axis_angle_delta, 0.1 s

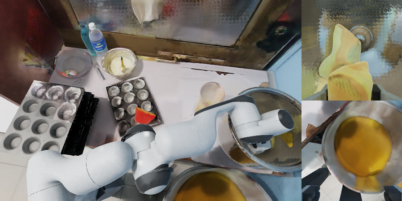R 330 -216 316, 0 -2 -100, 1 -100 2, 78. L 731 -60 137, -6 11 -99, -44 -90 -7, 37. Camera 274 45 966, 26 33 -91, 79 -62 0

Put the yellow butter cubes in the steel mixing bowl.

left position: 0.0 0.1 0.0; gripper: 3.4
